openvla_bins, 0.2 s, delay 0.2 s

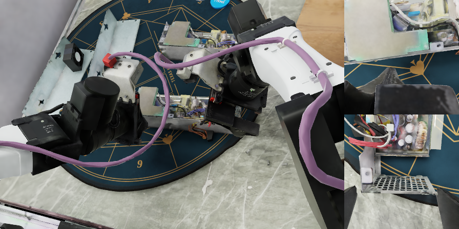R 131 -7 738, -28 36 89, 21 -88 43, 87. L -61 17 776, 46 -28 84, 89 19 -43, 0. Camera 701, -31 -46 -83

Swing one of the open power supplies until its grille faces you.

125 129 131 128 128 128 255 130 126 131 128 128 128 0
